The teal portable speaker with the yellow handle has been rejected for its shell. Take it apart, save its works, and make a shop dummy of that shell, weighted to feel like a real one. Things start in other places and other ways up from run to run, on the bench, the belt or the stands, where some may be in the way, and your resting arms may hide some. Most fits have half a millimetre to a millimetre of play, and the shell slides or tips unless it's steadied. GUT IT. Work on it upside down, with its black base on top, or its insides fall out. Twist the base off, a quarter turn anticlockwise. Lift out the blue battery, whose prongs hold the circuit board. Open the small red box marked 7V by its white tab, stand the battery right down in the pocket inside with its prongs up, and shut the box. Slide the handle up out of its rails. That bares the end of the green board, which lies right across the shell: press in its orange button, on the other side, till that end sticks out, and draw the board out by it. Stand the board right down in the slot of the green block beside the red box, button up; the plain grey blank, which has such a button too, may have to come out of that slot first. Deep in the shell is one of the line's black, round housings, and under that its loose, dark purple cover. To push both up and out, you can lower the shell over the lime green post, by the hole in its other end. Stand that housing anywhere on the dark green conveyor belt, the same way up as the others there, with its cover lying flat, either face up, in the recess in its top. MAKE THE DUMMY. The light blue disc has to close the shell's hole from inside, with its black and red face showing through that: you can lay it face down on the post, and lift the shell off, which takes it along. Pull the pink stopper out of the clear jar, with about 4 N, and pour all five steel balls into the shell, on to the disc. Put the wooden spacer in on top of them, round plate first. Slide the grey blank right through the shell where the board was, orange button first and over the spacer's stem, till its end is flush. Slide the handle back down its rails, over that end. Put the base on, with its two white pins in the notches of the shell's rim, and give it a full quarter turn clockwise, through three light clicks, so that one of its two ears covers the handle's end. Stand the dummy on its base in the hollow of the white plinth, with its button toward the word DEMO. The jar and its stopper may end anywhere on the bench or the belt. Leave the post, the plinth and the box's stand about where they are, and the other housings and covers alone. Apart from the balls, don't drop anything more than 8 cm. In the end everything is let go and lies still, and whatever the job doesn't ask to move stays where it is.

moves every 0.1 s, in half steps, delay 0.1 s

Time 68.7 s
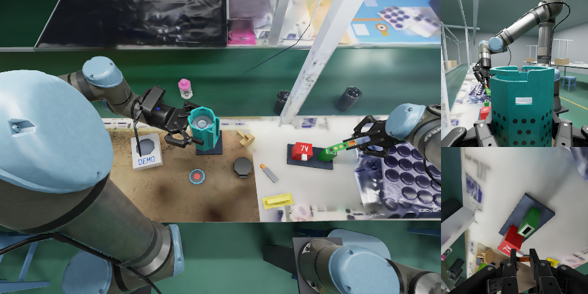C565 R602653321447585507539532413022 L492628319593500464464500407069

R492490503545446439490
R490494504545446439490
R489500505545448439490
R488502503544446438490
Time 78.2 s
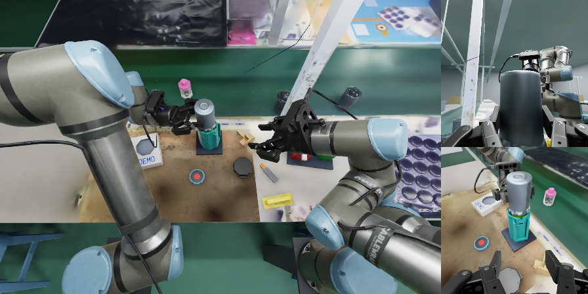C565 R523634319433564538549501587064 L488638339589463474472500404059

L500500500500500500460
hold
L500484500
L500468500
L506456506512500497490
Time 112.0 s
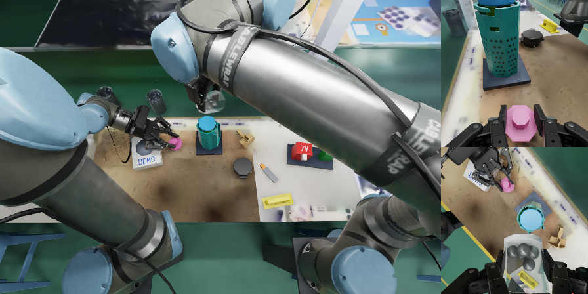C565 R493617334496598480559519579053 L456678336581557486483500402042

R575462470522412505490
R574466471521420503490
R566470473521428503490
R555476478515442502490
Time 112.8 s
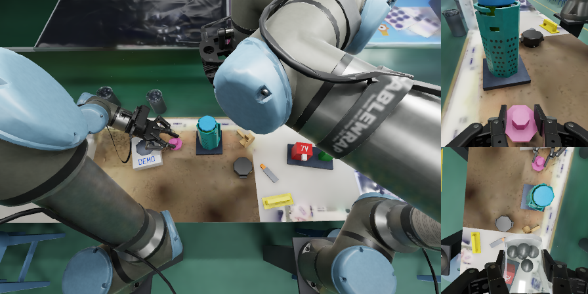C565 R514607326500600500482500598053 L456678336581557486483500402042

hold
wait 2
L485488502
L468478506
L474468511498502489500
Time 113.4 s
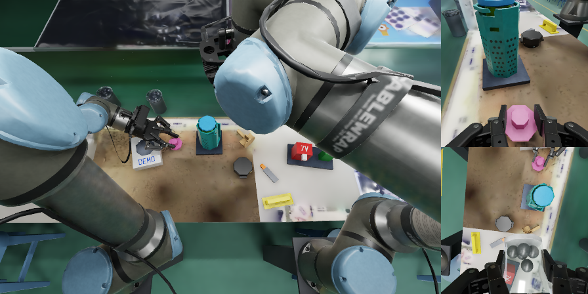C565 R514607326500600500482500598053 L455677336581557485483499402042

L495470515496504482500
L540468520492508460500
L568468522488510446500
L593470525485512434500
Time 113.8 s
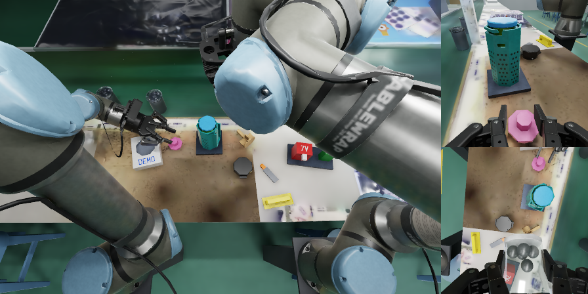C565 R514607326500600500482500598053 L457671338588543481479499402042

L596474525485512434500
L580482519489510448540
L561486514490506461540
L529494505496504482540
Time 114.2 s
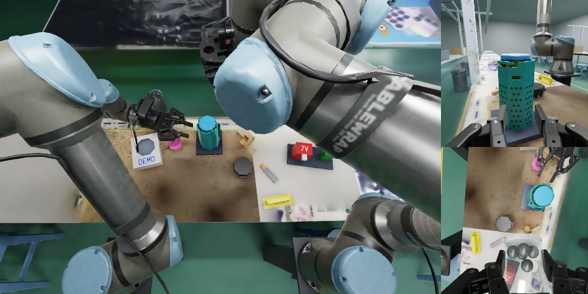C565 R514607326500600500482500598053 L473667342596505472472500404051

L512498504497502492530
L500500500500500500517
hold
hold
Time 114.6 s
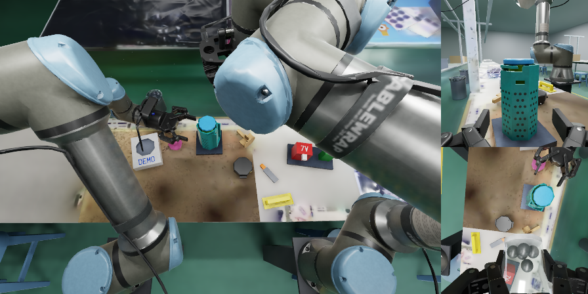C565 R514607326500600500482500598053 L475666343596499471471500404087

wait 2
L524500492
L549500484
L572500476502502499500
L574500475
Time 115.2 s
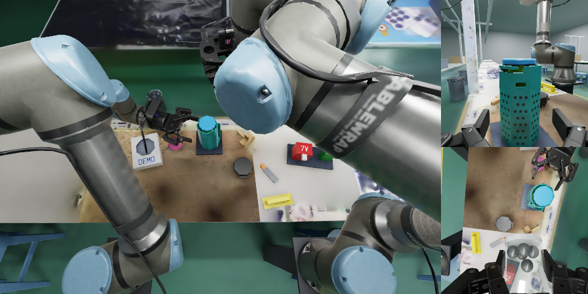C565 R514607326500600500482500598053 L481666341596499471471499404087

L567500479
L557500481
L534498491
L514498496
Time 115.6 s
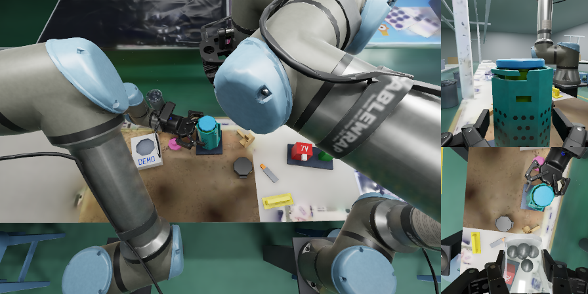C565 R514607326500600500482500598053 L492666337596499470470500404087

L500500500500500500460
L500500500500500500460
L500500500500500500460
L500500500500500500460
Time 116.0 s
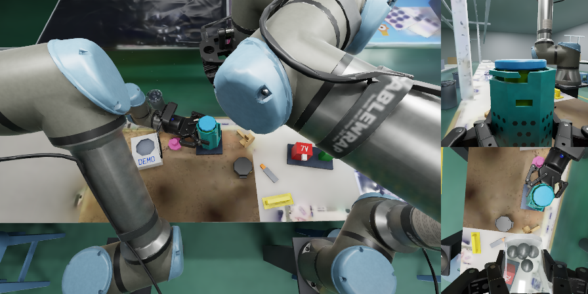C565 R514607326500600500482500598053 L493666337596499470470500404069

L500500500500500500460
L500500500500500500460
L500490500
L500480500
L500462500
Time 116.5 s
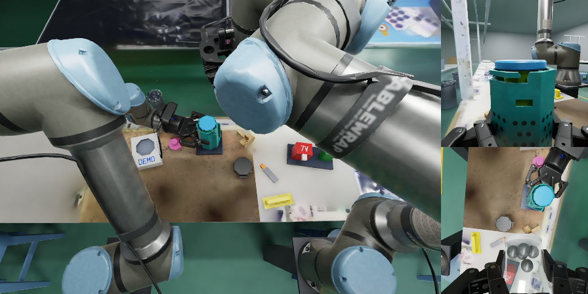C565 R514607326500600500482500598053 L493665337596499470470500404069

L500452500
L498438501
L498430501
L498424501
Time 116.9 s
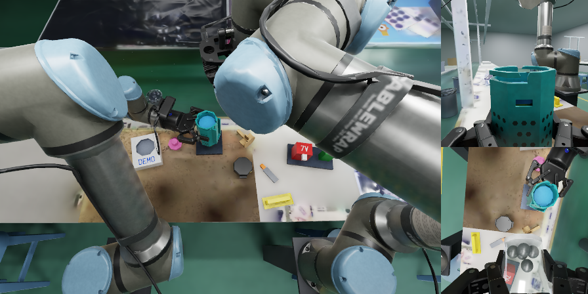C565 R514607326500600500482500598053 L493656337596499470470500404069

L498424501
L498424501
L500424500
L500422500
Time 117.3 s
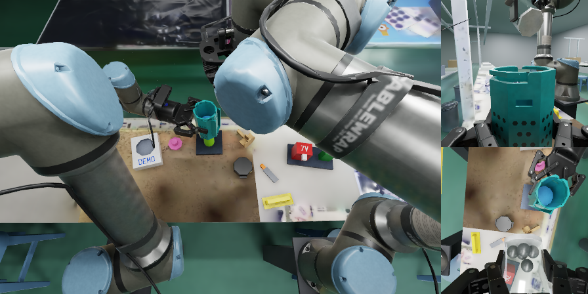C565 R514607326500600500482500598053 L493642337596499470470500404069

L500424500
L499424487500502500490
L498426471500504500490
L497456438501508502490
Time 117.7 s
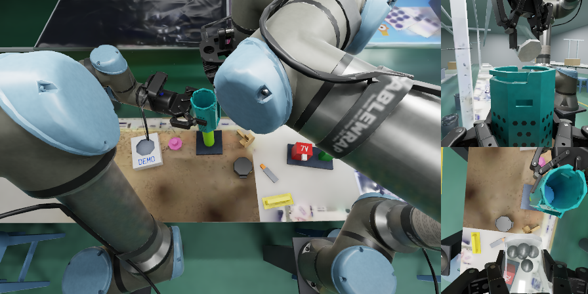C565 R514607326500600500482500598053 L493629336595499470470500405069

L495488416501512502490
L495520416501512502490
L495528435500508500490
L498522466
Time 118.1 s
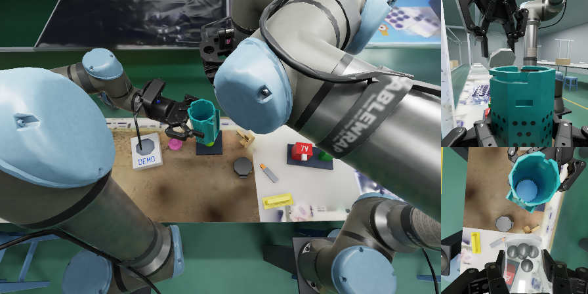C565 R514607326500600500482500598053 L492627322593500464464500407069

L499508487
hold
hold
R479482497500502504490
R459464495499502510490
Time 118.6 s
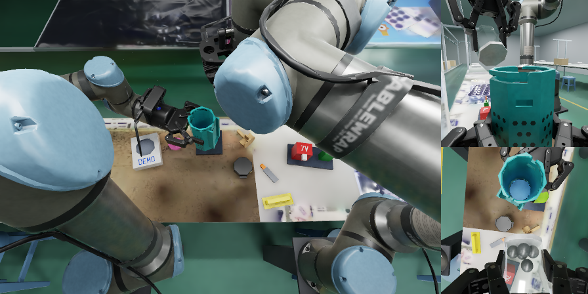C565 R513607326500600500482500598053 L492629319593499463463500407069

R420446488499504517490
R399442485497506521490
R372462483495508526490
R365484483496508528490
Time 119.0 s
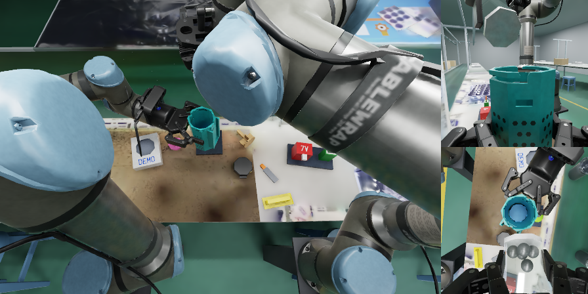C565 R499598324489599499485500599053 L492629319593499463463500407069

R374522482495508526490
R387540481496506524490
R419550487496504517490
R441540492498504513490
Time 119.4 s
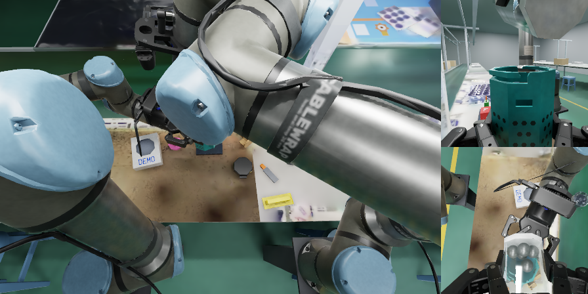C565 R476601321473596497490500599053 L492629319593499463463500407069

R475524497
R489510497
hold
hold
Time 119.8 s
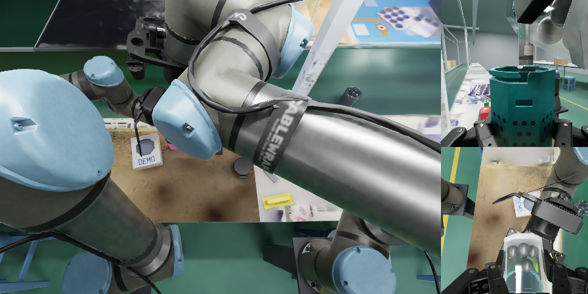C565 R471605320469595497491500600053 L492629319593499463463500407069

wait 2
R502506499500500514490
R503510501497500530490
R506510501498500542490
R506504501496500543490
R507500500496500540490
